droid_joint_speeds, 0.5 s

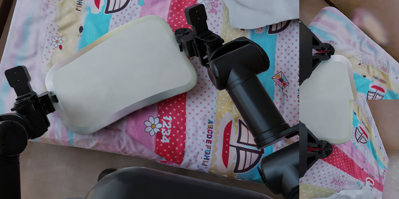R joints -35 -8 43 -60 -22 37 9, 577 -10 53, 53 43 -73, 60 -80 -3, 0. L joints 22 9 21 -119 47 64 35, 301 386 40, 41 22 -88, 48 -88 0, 0. Camera 149 27 929, 21 3 -98, 15 -99 0

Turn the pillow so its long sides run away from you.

[-0.05, -0.08, 0.12, -0.08, -0.19, 0.03, -0.10, 1.00, 0.03, 0.12, -0.04, -0.01, 0.24, -0.07, 0.18, 1.00]
